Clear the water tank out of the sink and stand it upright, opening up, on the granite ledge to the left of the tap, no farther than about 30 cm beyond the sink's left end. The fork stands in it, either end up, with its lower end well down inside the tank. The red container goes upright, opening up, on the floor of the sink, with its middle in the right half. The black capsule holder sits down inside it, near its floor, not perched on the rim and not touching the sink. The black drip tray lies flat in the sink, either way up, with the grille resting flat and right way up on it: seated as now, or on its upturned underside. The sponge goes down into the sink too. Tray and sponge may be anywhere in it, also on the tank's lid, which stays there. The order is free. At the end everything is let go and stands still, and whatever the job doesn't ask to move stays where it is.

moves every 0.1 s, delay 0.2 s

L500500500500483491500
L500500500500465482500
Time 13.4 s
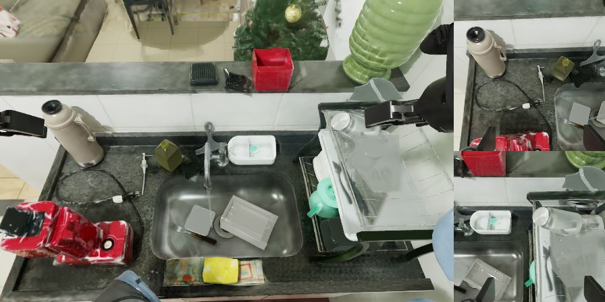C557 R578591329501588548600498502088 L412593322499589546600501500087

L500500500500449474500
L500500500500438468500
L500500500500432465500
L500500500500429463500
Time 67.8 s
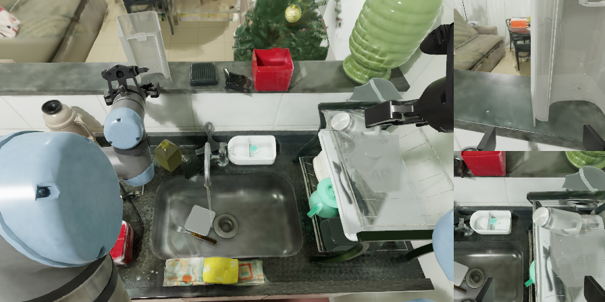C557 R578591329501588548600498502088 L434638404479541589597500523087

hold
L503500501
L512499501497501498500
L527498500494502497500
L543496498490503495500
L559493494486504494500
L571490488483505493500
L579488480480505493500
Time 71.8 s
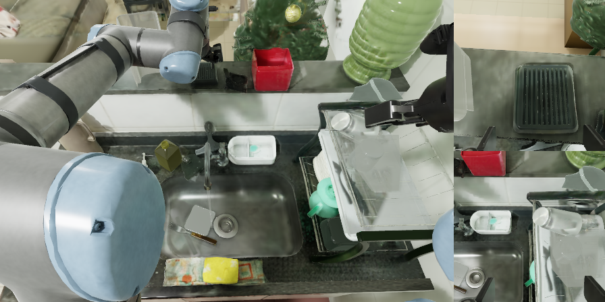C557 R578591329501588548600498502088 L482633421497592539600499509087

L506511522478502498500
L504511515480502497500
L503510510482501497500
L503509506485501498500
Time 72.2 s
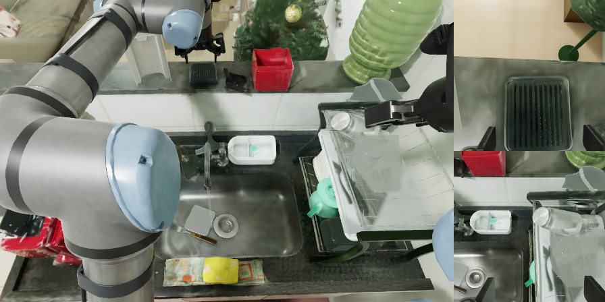C557 R578591329501588548600498502088 L484635428499598522600499507087

L502508503487501498500
L501507501491501499500
L501506500494501499500
L500504500496500500500
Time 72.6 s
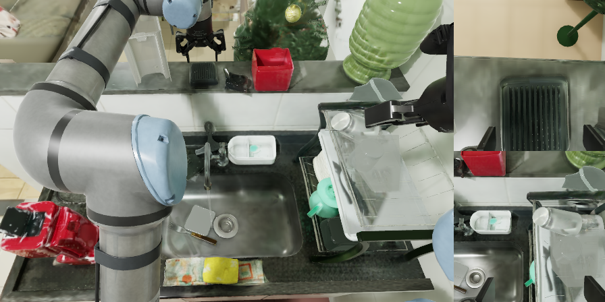C557 R578591329501588548600498502088 L485637430501600510600498507087

L500504500
L500503500
L500503500
L500502500
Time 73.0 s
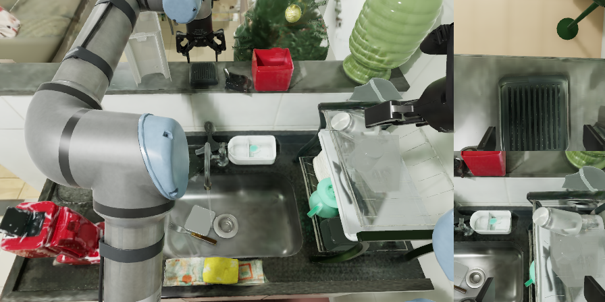C557 R578591329501588548600498502088 L485637430502600507600498507087

hold
hold
hold
hold
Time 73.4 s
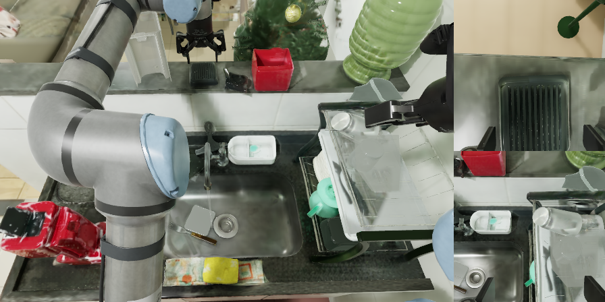C557 R578591329501588548600498502088 L485638430501600506600498507087

L500500500501500500492
L500500500501500500492
L500499499500500499492
L501497499
L501498499
L500498500
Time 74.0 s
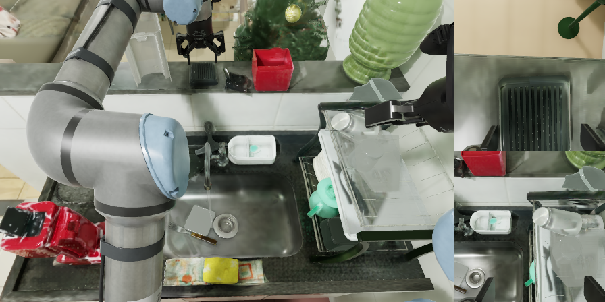C557 R578591329501588548600498502088 L485638430502600507600498507079

hold
hold
hold
hold
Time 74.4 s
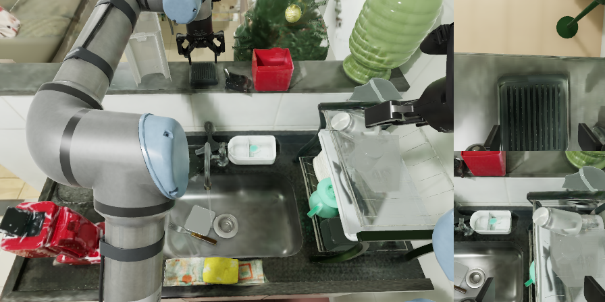C557 R578591329501588548600498502088 L485638429502600506600497507079

L500502500
L500503500
L500507500499500501500
L500510500
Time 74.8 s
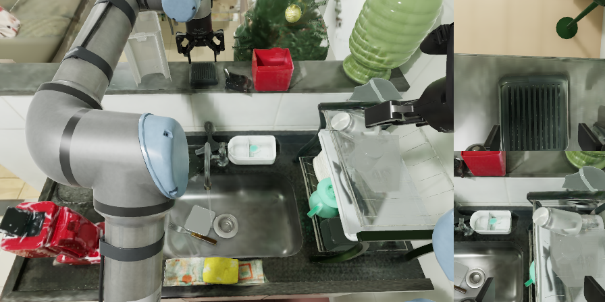C557 R578591329501588548600498502088 L485637430502600506600497507079

L499512500497500501500
L500512499497500501500
L500512499497500501500
L500509499
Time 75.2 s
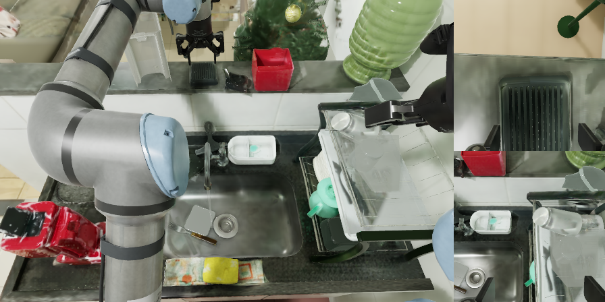C557 R578591329501588548600498502088 L484640430502600505600498507079

L500508499498499501500
L501507499
L501507499498499501500
L501507500
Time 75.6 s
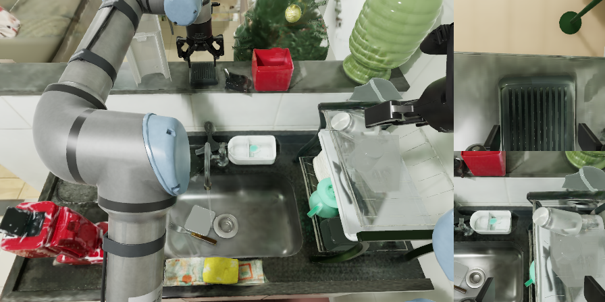C557 R578591329501588548600498502088 L484642430501600503600499507079

L501507500498500501500
L501506500
L501505499
L501505499498500500500
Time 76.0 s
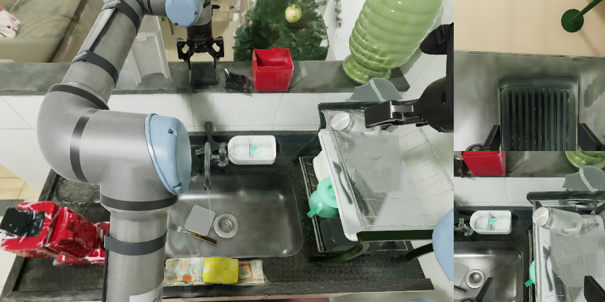C557 R578591329501588548600498502088 L484644430500600501600500508079

L501504499
L501504499
L501504500
L501504500
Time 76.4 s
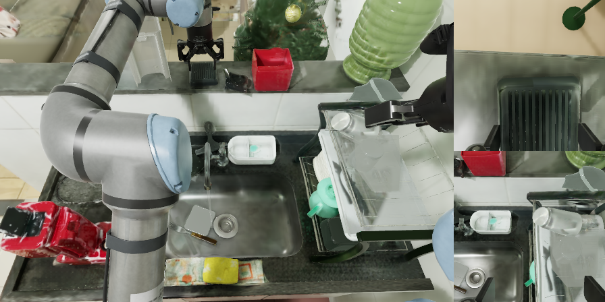C557 R578591329501588548600498502088 L484645429500600500600500508079

L501503500
L501503500
L501504500
L501505499
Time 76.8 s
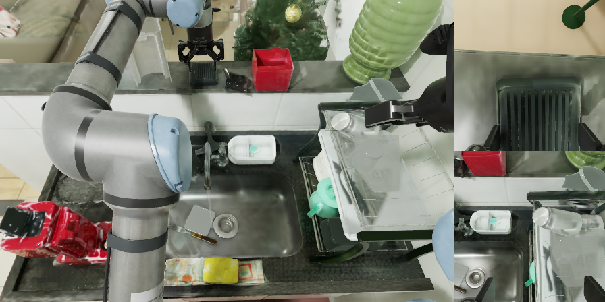C557 R578591329501588548600498502088 L484646430500600500600500508079

L501505499
L501504499
L501503499
hold
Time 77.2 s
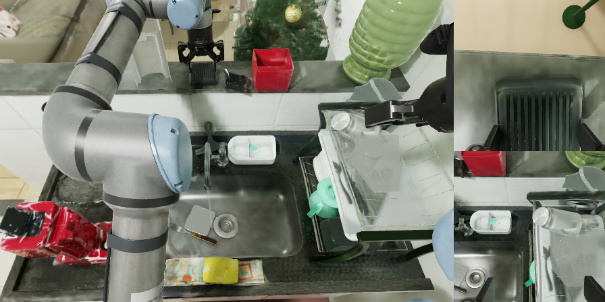C557 R578591329501588548600498502088 L484647430500600500600500508079

hold
hold
hold
hold
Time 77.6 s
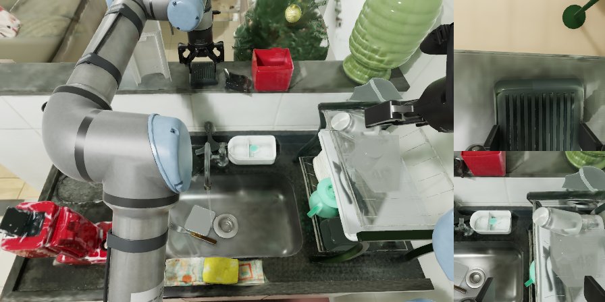C557 R578591329501588548600498502088 L484648430500600500600500508079

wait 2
L500499500500500500460
L500499500500500500460
L500499500500500500460
hold
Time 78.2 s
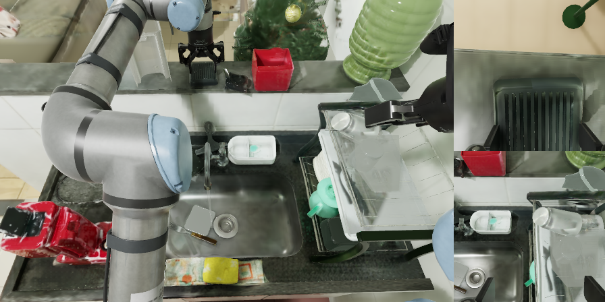C557 R578591329501588548600498502088 L484648429500600499600500508079

L500501500500500500460
L499501501500500500460
L499501501500500500460
hold
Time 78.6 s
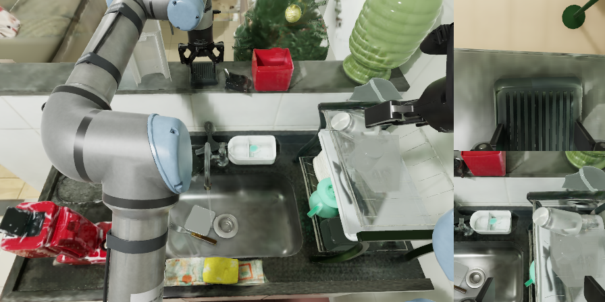C557 R578591329501588548600498502088 L484647429500600500600500508072

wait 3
L500495500
L500489500
L500483500
L500483500
L500482497
L500481495
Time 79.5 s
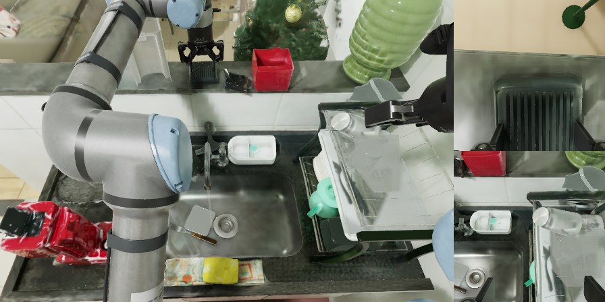C557 R578591329501588548600498502088 L484645430500600500600500508072

L500479493
L500479493
L501476492
L501476491
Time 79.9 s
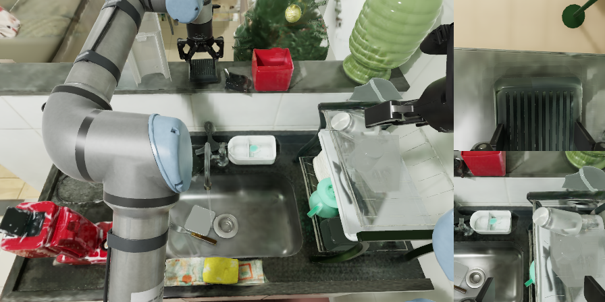C557 R578591329501588548600498502088 L484642429500600499600500508072

L501475489
L501476489
L502481491
L502486493
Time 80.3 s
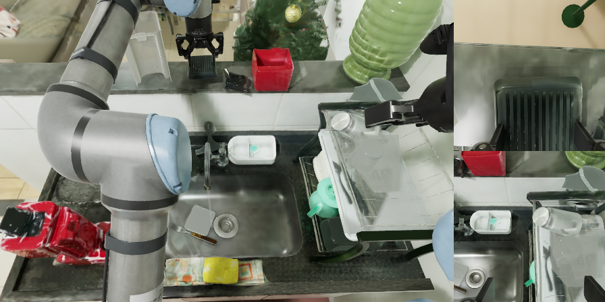C557 R578591329501588548600498502088 L484637427500600499600500508072

L502491495
L502494496
L501496498
L501498499
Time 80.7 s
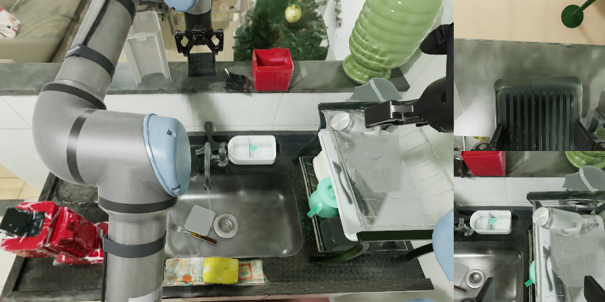C557 R578591329501588548600498502088 L484634425500600500600500508072

hold
hold
hold
hold
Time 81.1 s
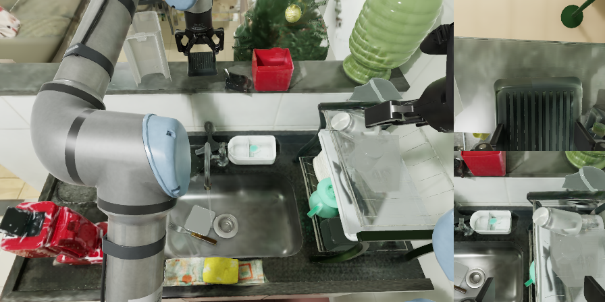C557 R578591329501588548600498502088 L485633425500600500600500508072

L501500498
L504496491
L509491480
L515484466
L521480450501500499490
L524477435
L526477420
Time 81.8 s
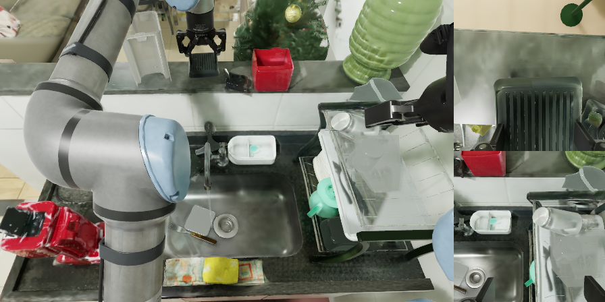C557 R578591329501588548600498502088 L487631419500600500600500508072

L526480408501500499490
L524484399
L521490394501500498490
L518496393
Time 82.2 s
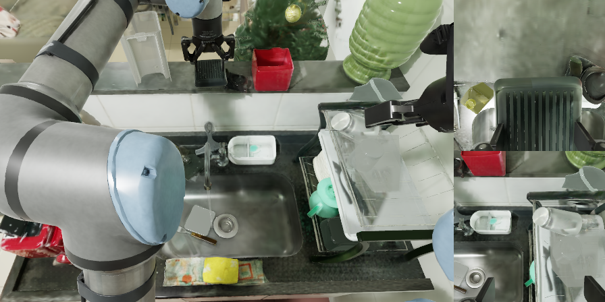C557 R578591329501588548600498502088 L493625400501600500600499508072

L514501396
L510505405
L507507420501500499490
L504507440
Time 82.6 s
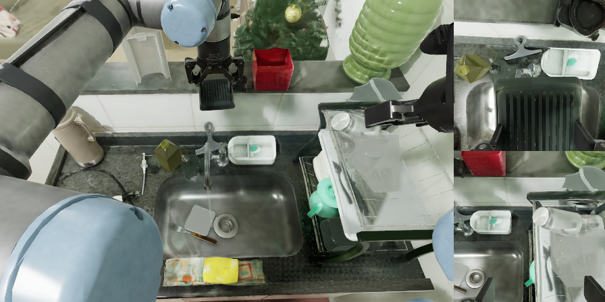C557 R578591329501588548600498502088 L498624375502600501600497508072

L502505461
L501503477
L500502488
L500501495
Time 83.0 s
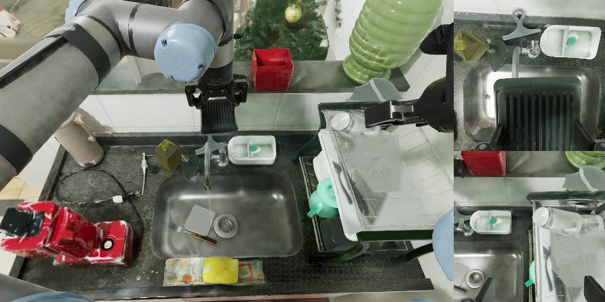C557 R578591329501588548600498502088 L499626361503600502600497508072

hold
hold
hold
L500500502
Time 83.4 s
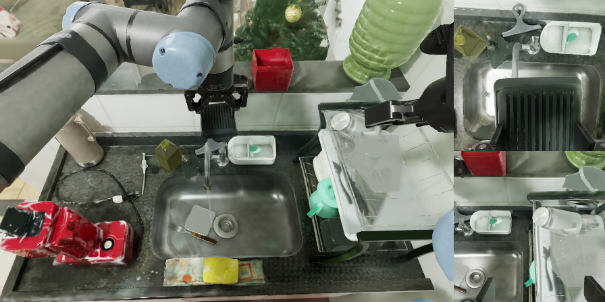C557 R578591329501588548600498502088 L499626360503600502600497508072

L500500502
L500500502
hold
hold
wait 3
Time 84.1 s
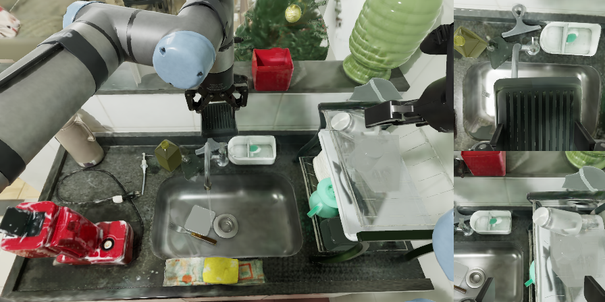C557 R578591329501588548600498502088 L499626360503600502600497508072

hold
L501503501
L503511503
L508525507
L513543511501500501490
L519562514502501501490
L523580515
L527596513503501501490
L529611509503501501490
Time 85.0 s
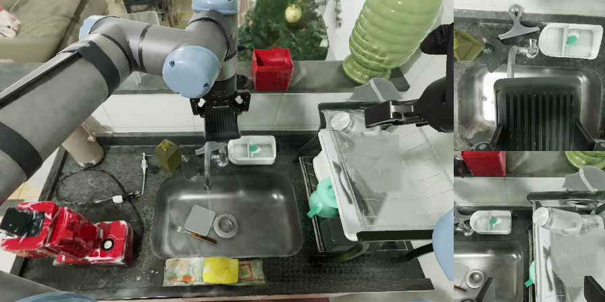C557 R578591329501588548600498502088 L502637364503600503600497508072

L531623503503501501490
L524597499
L523603492502501501490
L522608484503501502490
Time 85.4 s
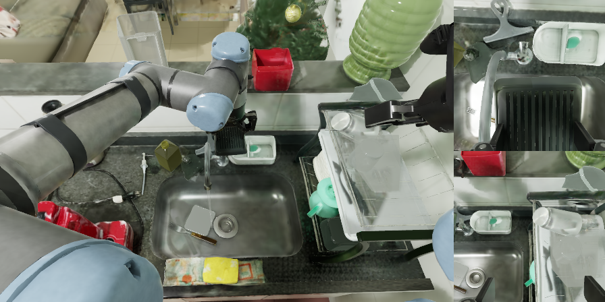C557 R578591329501588548600498502088 L509663366502600505600498507072

L522620475503502502490
L517597477503501501490
L515600469503501501490
L513601460503501501490
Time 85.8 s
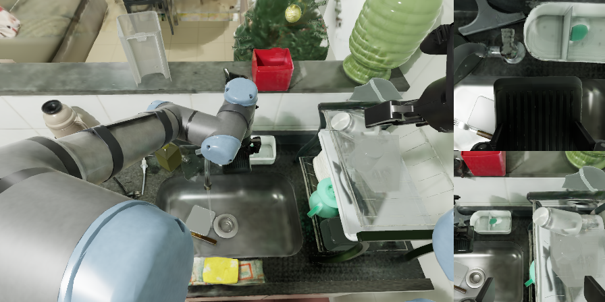C557 R578591329501588548600498502088 L514688363501600508600499506072

L510607450503501501490
L507609441504502501490
L503605435504502501490
L499596432504502501490
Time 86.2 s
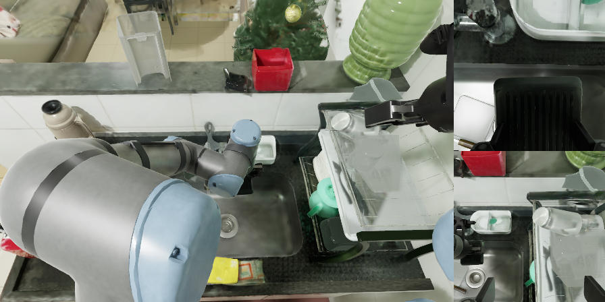C557 R578591329501588548600498502088 L517713354500599510600499505072

L495584431503501501490
L492572434503501500490
L490560439
L490548446502501500490
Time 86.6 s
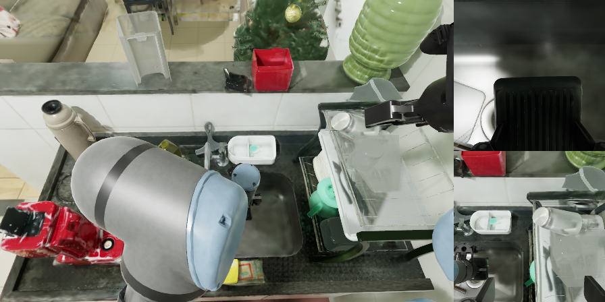C557 R578591329501588548600498502088 L517735338500599513600500503072

L491536456
L493525467
L495515478
L497509487
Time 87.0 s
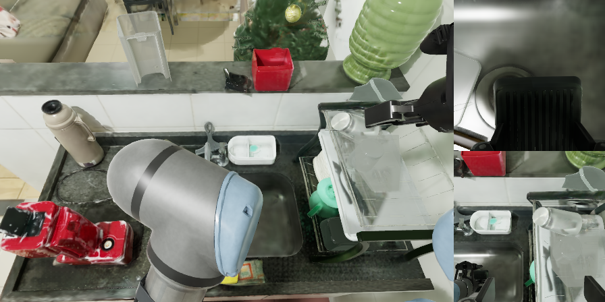C557 R578591329501588548600498502088 L515746326500599515600500503072

L499504493
L500502496
L500501497
L500501498
